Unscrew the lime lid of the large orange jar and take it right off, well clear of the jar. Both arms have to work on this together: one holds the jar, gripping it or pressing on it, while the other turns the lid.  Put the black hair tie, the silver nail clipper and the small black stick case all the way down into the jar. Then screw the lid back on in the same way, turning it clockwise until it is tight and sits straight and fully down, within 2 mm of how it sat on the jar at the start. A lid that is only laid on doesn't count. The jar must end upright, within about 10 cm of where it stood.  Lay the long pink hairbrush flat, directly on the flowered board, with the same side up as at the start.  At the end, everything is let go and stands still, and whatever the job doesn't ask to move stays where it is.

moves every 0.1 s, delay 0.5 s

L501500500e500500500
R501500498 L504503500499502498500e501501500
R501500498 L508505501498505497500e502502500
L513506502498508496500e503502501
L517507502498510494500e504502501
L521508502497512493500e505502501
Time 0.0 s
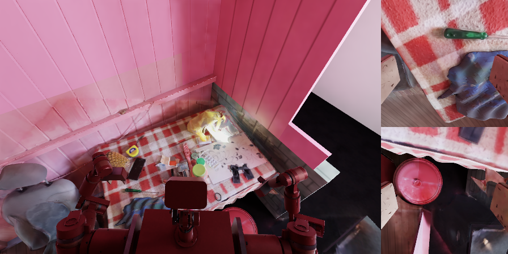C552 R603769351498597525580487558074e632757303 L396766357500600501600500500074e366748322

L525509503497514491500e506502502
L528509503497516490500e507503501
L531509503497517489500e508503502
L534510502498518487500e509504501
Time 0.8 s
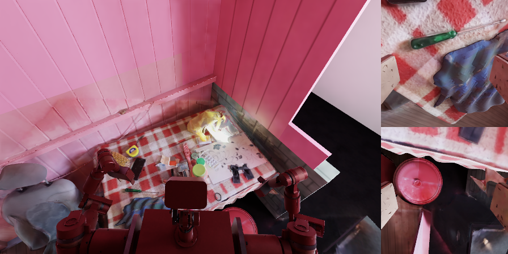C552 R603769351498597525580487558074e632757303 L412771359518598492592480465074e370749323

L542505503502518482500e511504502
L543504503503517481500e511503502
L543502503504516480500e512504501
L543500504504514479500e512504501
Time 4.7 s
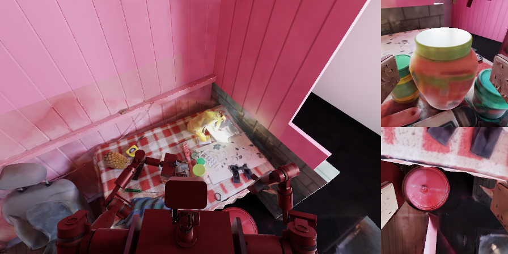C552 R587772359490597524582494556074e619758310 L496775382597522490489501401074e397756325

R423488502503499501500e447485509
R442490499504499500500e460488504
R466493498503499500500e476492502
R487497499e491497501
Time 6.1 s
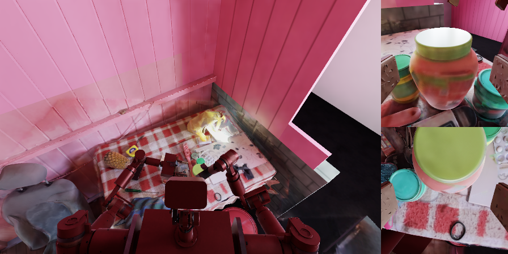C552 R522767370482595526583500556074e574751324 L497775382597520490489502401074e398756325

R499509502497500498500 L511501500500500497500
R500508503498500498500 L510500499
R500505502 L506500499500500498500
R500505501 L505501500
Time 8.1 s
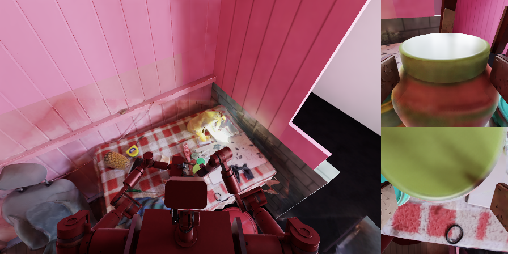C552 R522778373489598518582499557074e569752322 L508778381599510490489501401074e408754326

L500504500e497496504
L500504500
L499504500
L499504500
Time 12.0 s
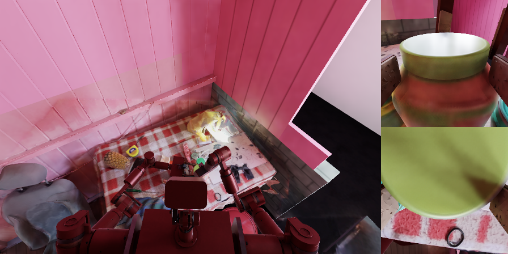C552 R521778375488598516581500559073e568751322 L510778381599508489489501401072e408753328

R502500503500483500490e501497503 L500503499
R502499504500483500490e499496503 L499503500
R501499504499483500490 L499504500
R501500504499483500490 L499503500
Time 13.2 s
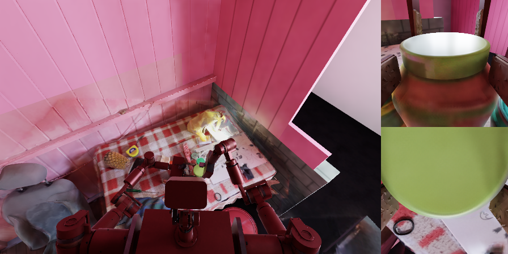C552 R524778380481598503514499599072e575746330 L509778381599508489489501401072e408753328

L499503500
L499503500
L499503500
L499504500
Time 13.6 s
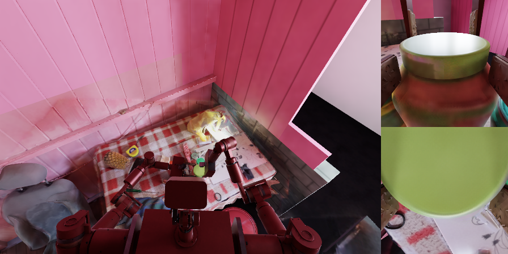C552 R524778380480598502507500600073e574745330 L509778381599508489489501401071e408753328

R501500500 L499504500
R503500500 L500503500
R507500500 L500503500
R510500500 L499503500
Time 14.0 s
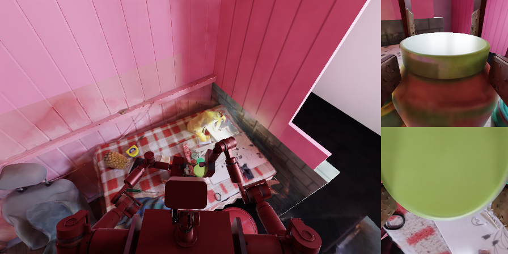C552 R523778380479598502507499600075e574745330 L510778381599508489489501401071e408753328

R510500500e499503496 L499503500
R508500500e496503495 L499503500
R503500496499508500500 L499504500
R499500494499515500500 L499504500
R499501496500510500500 L499503500
R499501496500509500500 L499503500
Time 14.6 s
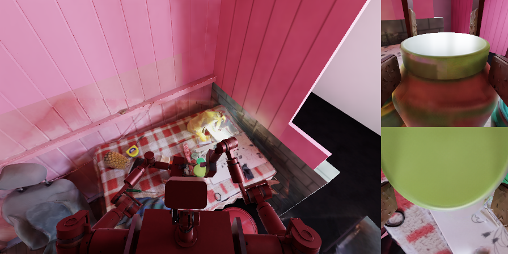C552 R527778380479598502506499600075e575746329 L510778381599508489489501401071e408753328

R499500495500512500500 L499504500
R499500495500511500500 L500503499
R499500496500510500500 L500503500
R499500496500509500500e491504491 L499504500
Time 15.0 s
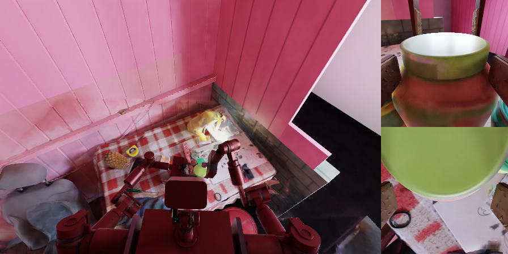C552 R527778379480598504519500598075e573748327 L510778381599508489489501401071e408753328

R499500496500509500500e491504491 L499503500
R499501497500508500500 L499503500
R499501498500507500500 L499504500
R499500497500507500500 L499504500
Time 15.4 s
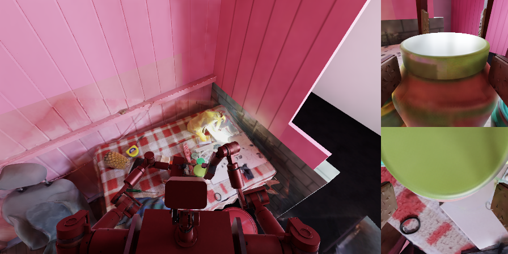C552 R527778377481598508536500593075e571750324 L510778381599508489489501401071e408753328

R499500497500506500500 L499503500
R499500498500506500500 L500503499
R499500498500506500500 L499503500
R499500498500505500500 L499504500
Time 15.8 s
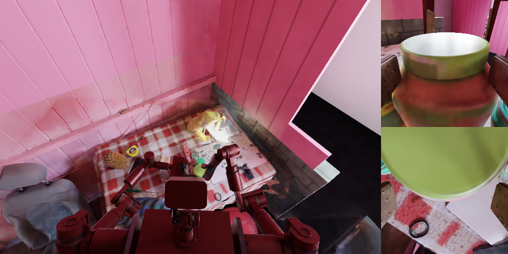C552 R526778376482598510547500588075e569752321 L510778381599508489489501401071e408753328

R499500498500505500500 L499504500
R498500498500506500500 L499503500
R498500498500506500500 L499503500
R499500498500506500500 L499503500
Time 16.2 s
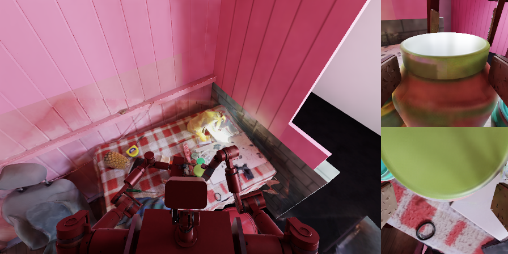C552 R526778375483598512555500584075e567752320 L510778381599508489489501401071e408753328

R499500498500506500500e502501501 L500503500
R499501498500506500500e503501501 L499504500
R500501499500503500500 L499503499
L500503499
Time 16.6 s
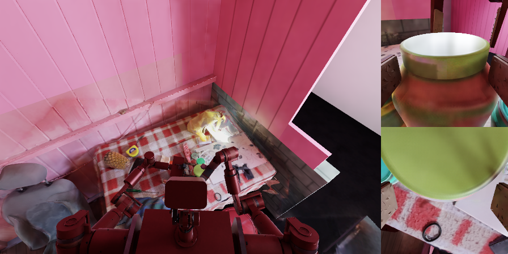C552 R525778374484598513561500579075e566753319 L510778381599508489489501401071e408753328

L499504500
L499503500
L499503500
L499503500
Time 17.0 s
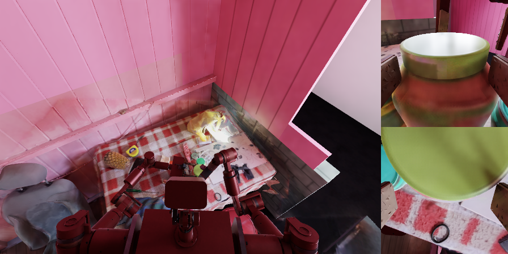C552 R524778373484598514567500574075e566753318 L509778381599508489489501401071e408753328

L500503500
L500504500
L499503500
L499503500
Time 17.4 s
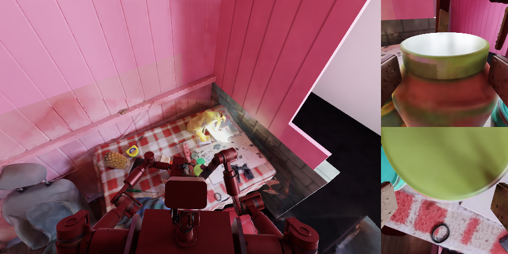C552 R524778373484598514567500574075e566753318 L509778381599508489489501401071e408753328

L499504500
L499503499
L499503499
L499504500
L499503500
L500503500
L500503500
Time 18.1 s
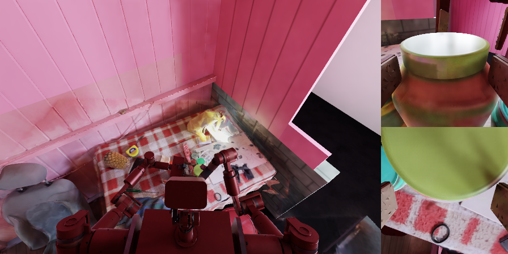C552 R524778373484598514567500574075e566753318 L510778381599508489489501401071e408753328

R497499503 L499503500
R495499507 L499504500
R495500508 L499503500
R494500508 L499503500
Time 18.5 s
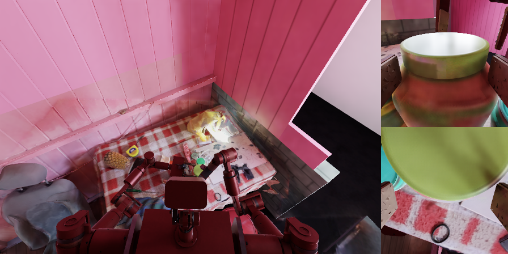C552 R524778373484598514567500574075e566753318 L510778381599508489489501401070e408753328

R497499505 L500504499
R499499501 L499503500
R500500500500500500491 L499503500
R500500500500500500491 L499503500
R500500500500500500494 L499504500
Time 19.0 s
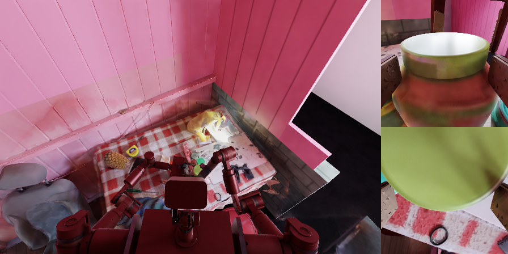C552 R523778376485598514567500574075e565752319 L509778381599508489489501401070e408753328

R500500500500500500495 L499504500
R500500500500500500494 L500503499
R501500502500493500504 L499503500
R502500503500485500500 L499503500
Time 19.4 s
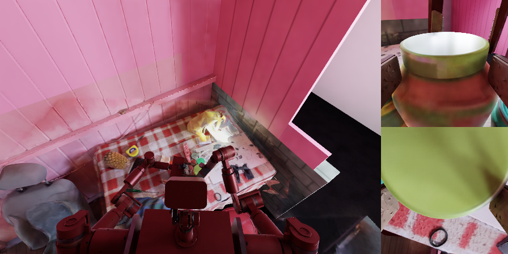C552 R522778376485598513567500574072e565751320 L510778381599508489489501401070e408753328

R502500504500482500500 L499503500
R502500504500482500500 L499504500
R502500504500483500500 L500503500
R501500504500483500500 L500503499
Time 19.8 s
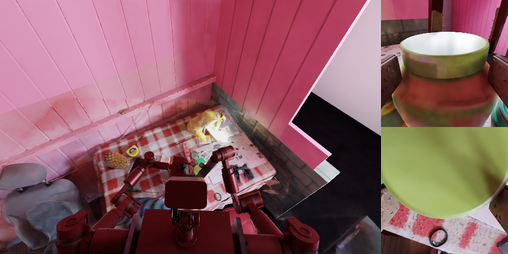C552 R522778376484598513564500577072e566751321 L509778381599508489489501401070e408753328

R501499504500482500500 L499504500
R501499504500482500500 L499503500
R501500504500482500500 L499503500
R501500504500482500500 L499503500
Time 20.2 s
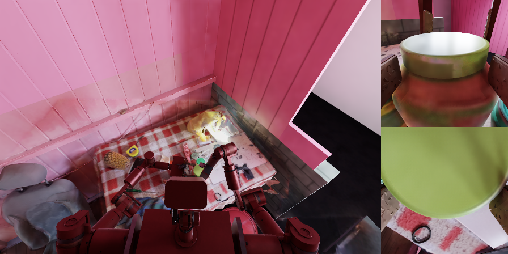C552 R523778378481598508541500591072e569749324 L509778381599508489489501401070e408753328

R500499503500491500500 L500503500
L499504500e496498502
R500496500 L499504500e495498502
R500492499 L499503500
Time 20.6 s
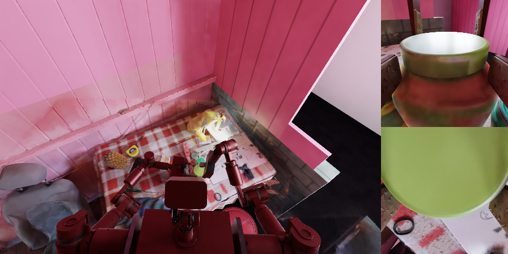C552 R524778380480598503515500599072e572747328 L509778381599508489489501401070e408753328

R500489500 L499498500500500501514
R500487500e492494501 L499493500
R499486500e491494501 L499490500
R499485500 L500488500
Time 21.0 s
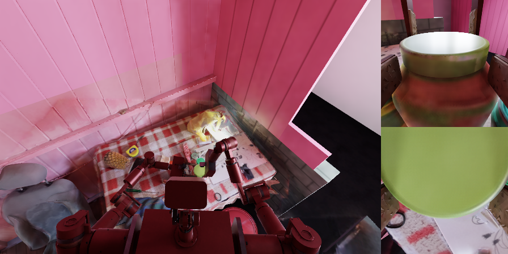C552 R524778380480598501506500600072e572745330 L510778381599508489489501401070e407752328

R500487500 L500490500
R500494500 L494495500500500502500
L488499501500500503500
L486500501501500503500
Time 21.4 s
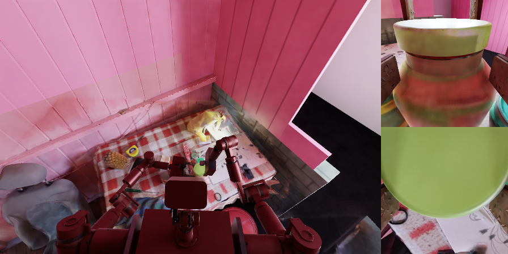C552 R524772380479598501507500600072e570743331 L509777381599510489489501401073e405752328

L488499501501500503500
L489499501500500503500
L490499502
L492500501501500502500
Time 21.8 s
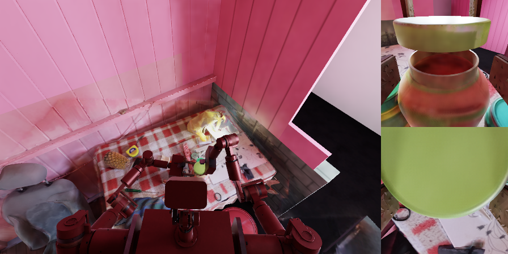C552 R524769380479598501507500600072e568741331 L507774381599512489489501401073e402753328

Re495500497 L493499501
Re494500497 L493500501500500502500
L493500501
L494499500500500502500
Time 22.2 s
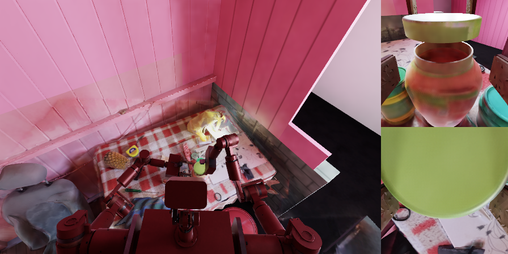C552 R524769380479598501507500600072e568741331 L502774382598516489489500401073e397753328

L495499500
L495500501
L495500501501500501500
L496500501
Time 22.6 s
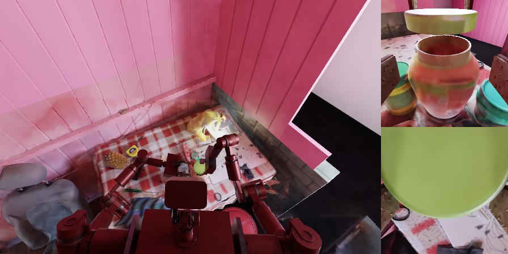C552 R524769381479598502506500600072e567741331 L499774382598518489489500401073e395752328

L496500501500500501500
L497500500
L497499500
L497500500500500501500
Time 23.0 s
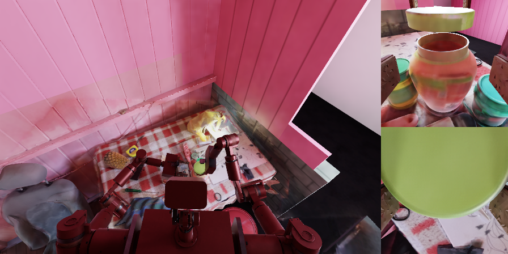C552 R524769381479598502507500600072e567741331 L497774382597520489489501401073e393752328

L497500500
L498500500
L498500501500500501500
L498500501
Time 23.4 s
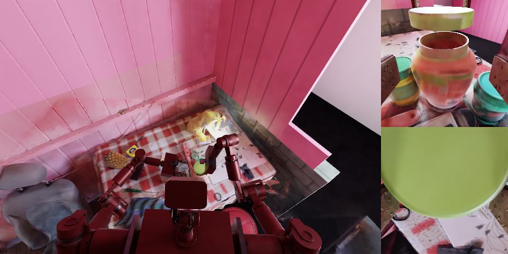C552 R524769381479598502507500600072e567741330 L496774382597521489489501401073e392752328

L497499500
L497499500
L497500500500500501500
L498500500
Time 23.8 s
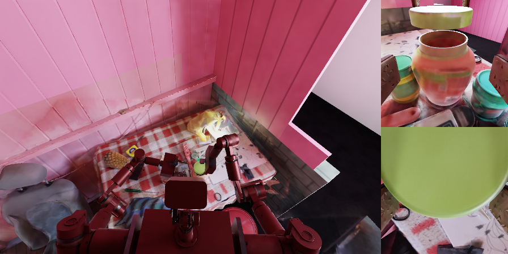C552 R524769381479598502507500600072e567741330 L495774382597522489489500401073e391752328

L498500501
hold
hold
hold
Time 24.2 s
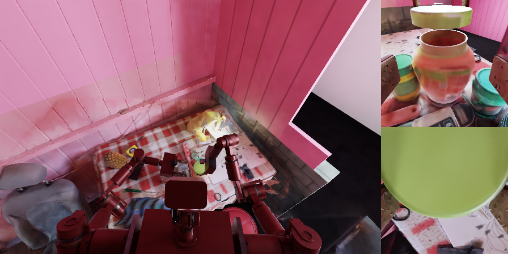C552 R524769381479598502507500600072e567741330 L494773382597523489489500401073e390752328

hold
R503499502e500500500
R513497509501499500500e500500499
R527497516503499501500e500500498
R539499518e501502497
R547502516e501501498
R550506511e501501498
